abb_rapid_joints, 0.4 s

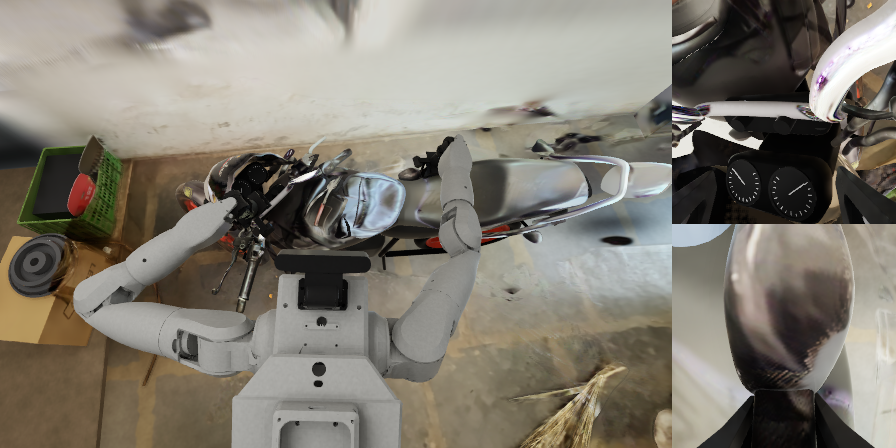R joints -57 -32 56 29 14 22 79, 719 -412 971, -8 30 -95, 98 17 -2, 33. L joints 29 70 -37 -133 -28 4 82, 434 241 1202, 29 -9 -95, -61 75 -26, 71. Camera -7 -21 2316, 34 -1 -94, 2 -100 1
T_ROB_R: MoveAbsJ [-57.3,-32.3,55.7,28.6,13.9,22.0,79.5], vmax, fine, tool0;
T_ROB_R: g_MoveTo 32.6;
T_ROB_L: MoveAbsJ [28.7,70.4,-37.1,-133.0,-27.8,4.0,82.1], vmax, fine, tool0;
T_ROB_L: g_MoveTo 71.3;

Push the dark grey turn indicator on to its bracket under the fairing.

T_ROB_R: MoveAbsJ [-57.9,-38.0,53.7,39.9,11.3,16.5,85.6], vmax, fine, tool0;
T_ROB_R: g_MoveTo 0.0;
T_ROB_L: MoveAbsJ [28.4,74.4,-33.6,-135.0,-22.4,2.8,76.0], vmax, fine, tool0;
T_ROB_L: g_MoveTo 72.2;
